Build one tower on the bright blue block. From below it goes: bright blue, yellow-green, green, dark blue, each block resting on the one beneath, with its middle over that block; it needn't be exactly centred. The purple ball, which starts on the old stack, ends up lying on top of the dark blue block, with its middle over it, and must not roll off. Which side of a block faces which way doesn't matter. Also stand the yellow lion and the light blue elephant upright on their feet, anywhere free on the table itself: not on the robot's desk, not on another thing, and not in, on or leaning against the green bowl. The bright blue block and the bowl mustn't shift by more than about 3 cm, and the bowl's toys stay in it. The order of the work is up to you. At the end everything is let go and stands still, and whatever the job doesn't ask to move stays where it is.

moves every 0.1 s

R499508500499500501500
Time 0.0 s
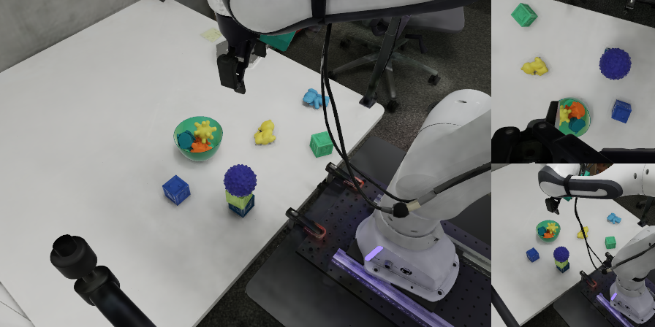C553 R502616391513598518457521412087e602542328

R498516500
R495532501496500503500
R493545500494501504500
R491562501492501506500
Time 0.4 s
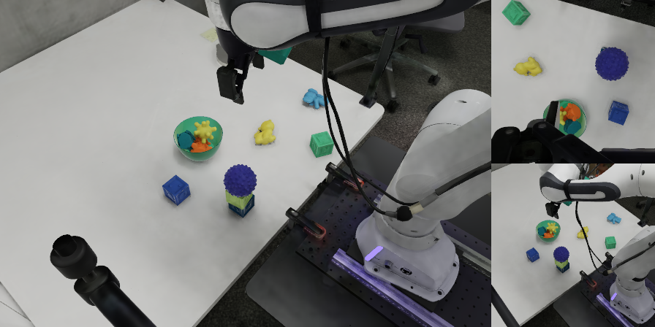C553 R500624391511598515457518412087e600541329

R490573501491501506500
R490582501491500507500
R490585500490500507500
R491581499491499506500
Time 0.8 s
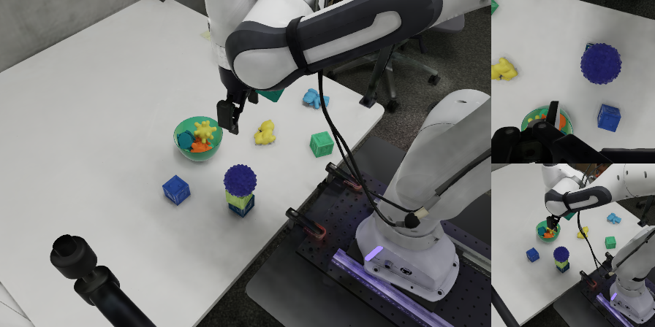C553 R498645392505600508455510411087e595539334

R491576500492499505500
R492567500494499504500
R493560500495499503500
R495549500497499502500
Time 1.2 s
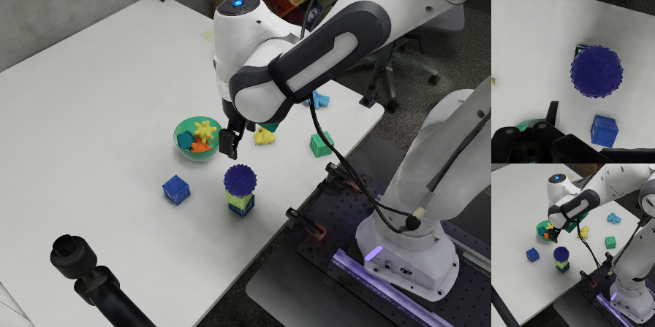C553 R497667392501600502454503411087e583537342

R496541500
R496530500
R497522500
R497512501
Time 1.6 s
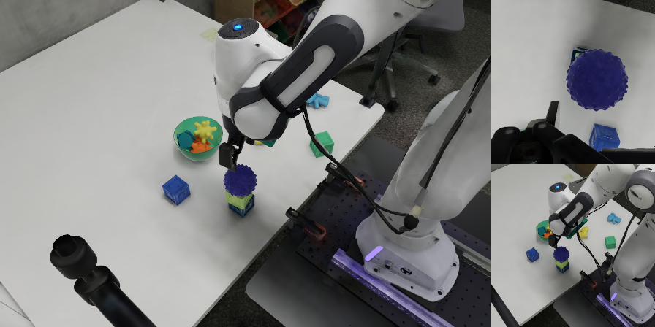C553 R496678391501600501454501411087e575537349

R498505501
R498501501
R498499502
R498499502
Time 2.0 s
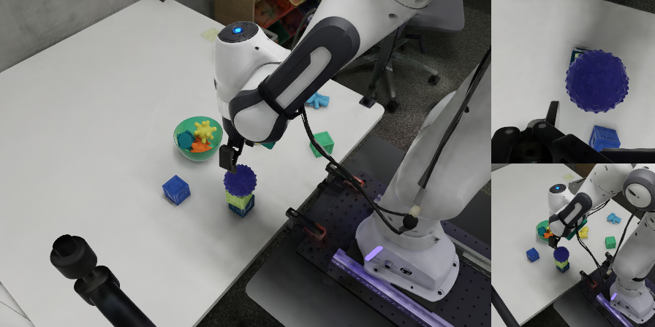C553 R496680391501600500454501411087e573537350

R498499502
hold
hold
hold
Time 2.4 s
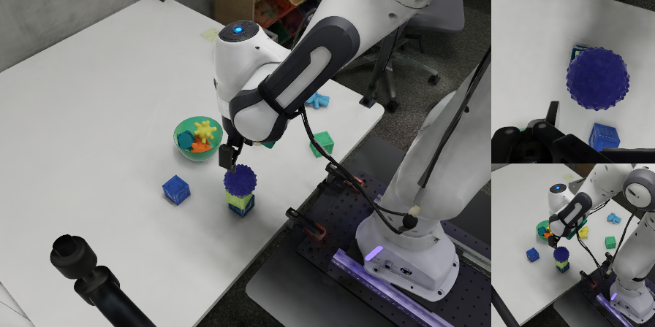C553 R496679392500600501455501411087e573537350

hold
hold
hold
hold
R500508499
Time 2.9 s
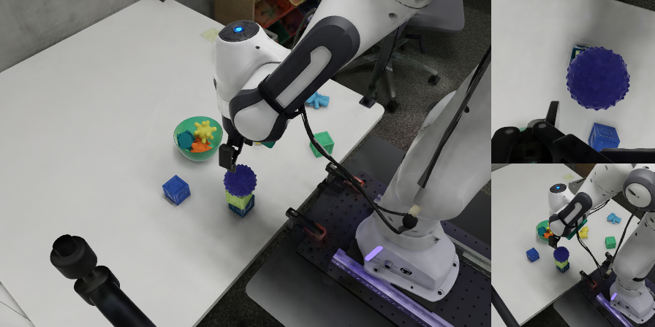C553 R495679392500600501455501411087e573537350

R500516499
R500531498
R500543498
R500547499
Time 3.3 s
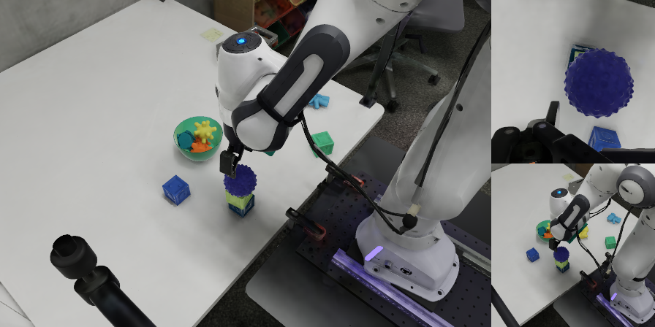C553 R495686391499600501455500411087e568538354

R500546500
R500540501
R499534502
R497530502
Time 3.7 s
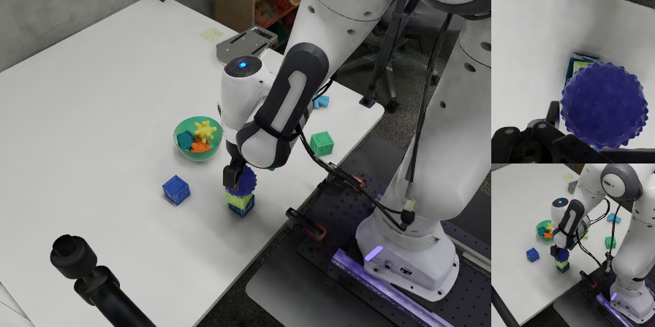C553 R496698391499600500457500410087e557541361

R496528503
R495524503
R495521502
R495515501
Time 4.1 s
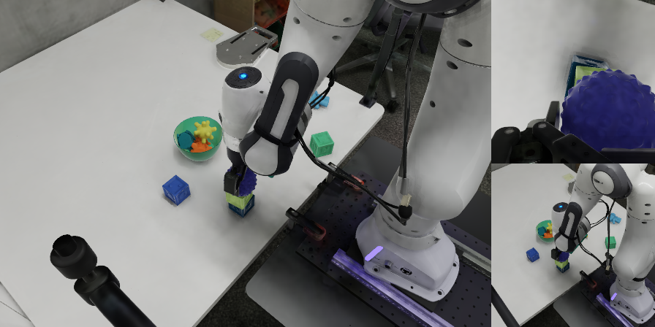C553 R497704391500600500457500410087e551544366

R495509500
R495505500
R495502500
R496501500
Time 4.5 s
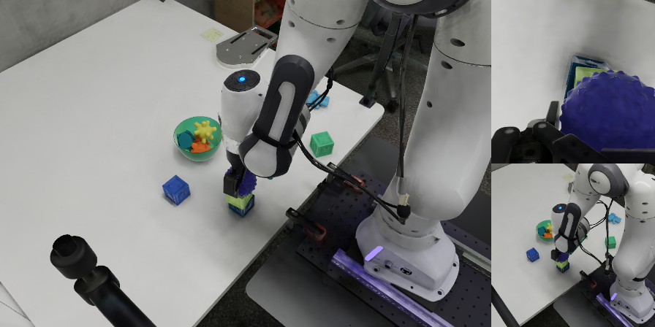C553 R496706391500600500456500410087e549545367

R496501500
R497501500
hold
hold
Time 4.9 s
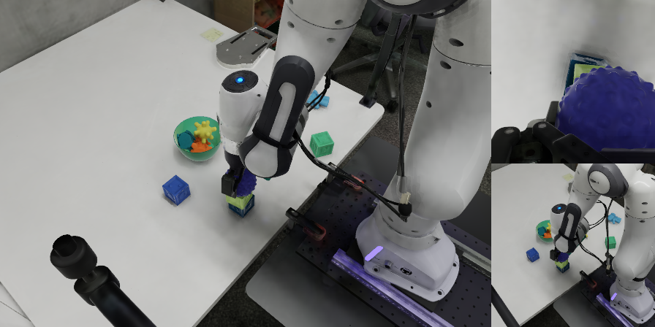C553 R495706392500600501455500411087e549545367

hold
hold
hold
hold
R501499500499500500460
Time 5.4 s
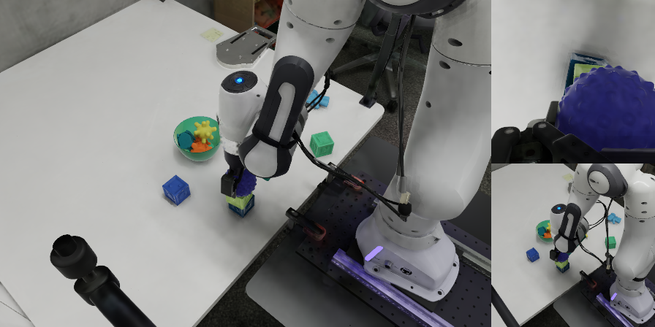C553 R495706392500600501455500411087e549545367

R501499500499500500460
R501499500499500500460
R502500499499500499460
R502500499499500499460
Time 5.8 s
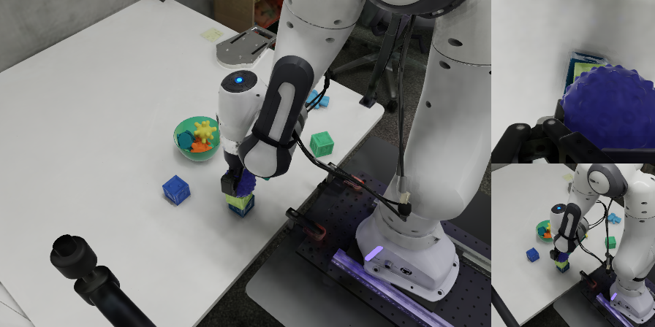C553 R495706392500600501455500411076e549545367

R502500499499500499460
R502500499
R502500499
R502500499
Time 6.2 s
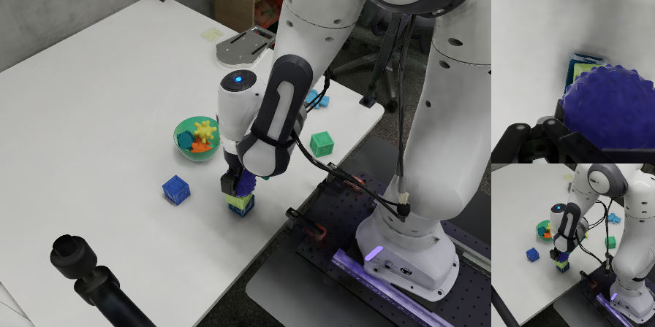C553 R495706392500600500454500411076e549545367

R502500499
R502491499
R502483499
R494470495500498500490
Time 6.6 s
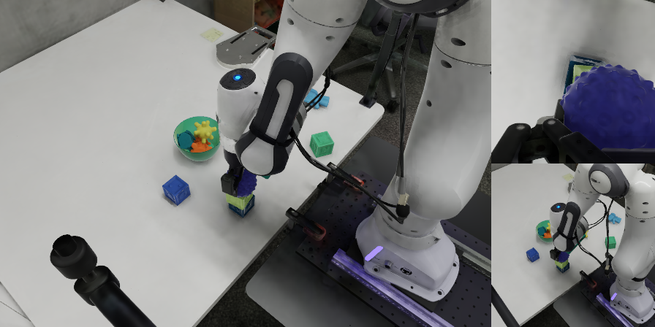C553 R495705391501600499455500411076e550544366

R485458491
R462467479502495502490
R444481469502493502490
R438511464502493502490
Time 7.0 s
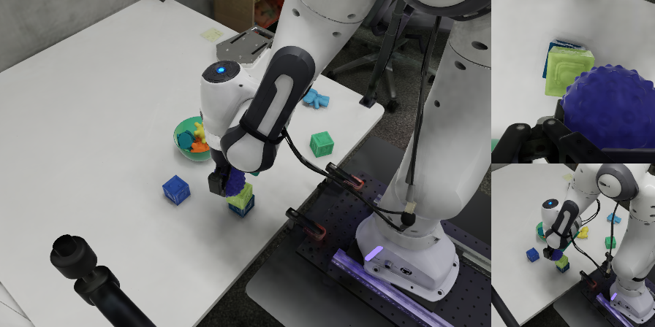C553 R488697386501600499459499409076e554542362

R436538462502494501490
R448561471501496500490
R456575481
R469576493
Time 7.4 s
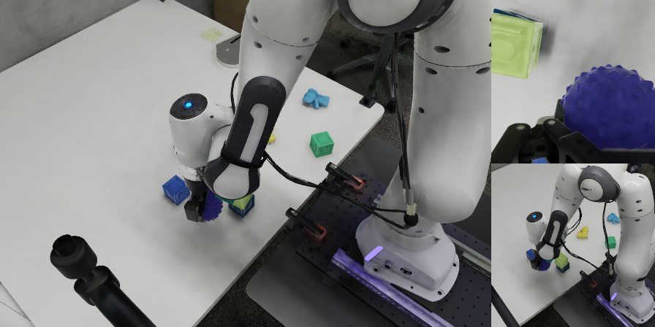C553 R473709374502600499466500406076e538551365

R477572500501501502490
R482559503
R485547504502501503490
R487534503503501503490
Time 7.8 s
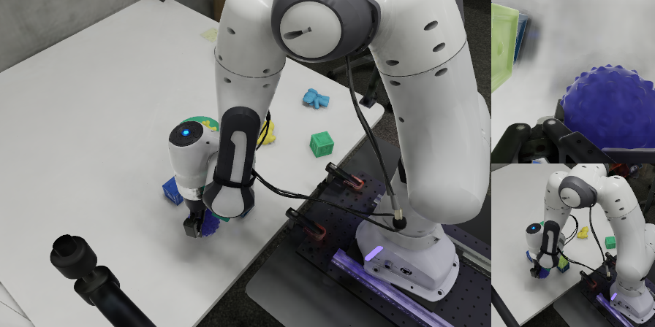C553 R471727374503600498467499406076e524563369

R488525503503501503490
R489515503503501503490
R490508503503501503490
R490503503503501503490
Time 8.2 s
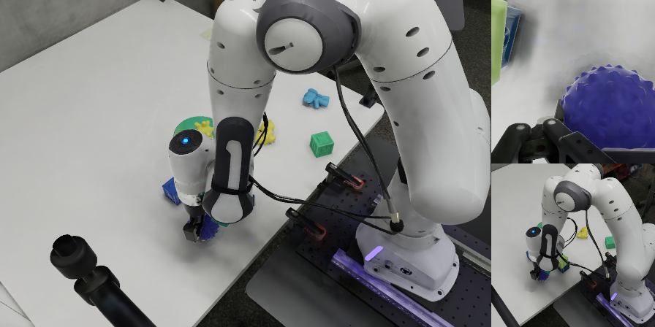C553 R470731374503600498467499406076e520567369

R491501503503501503490
R492501502502501503490
R493501502502501503490
R495501502502501502490
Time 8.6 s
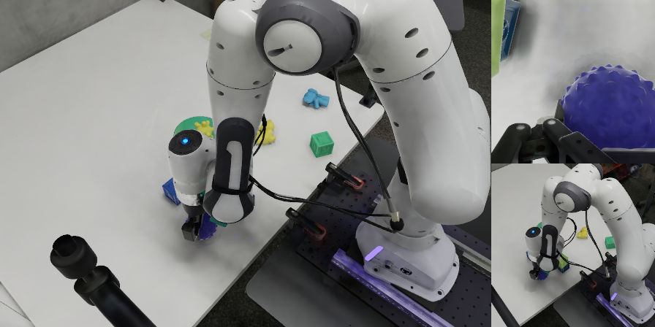C553 R469731374501600499467499406076e520567369

R497502501
R498501500
hold
hold
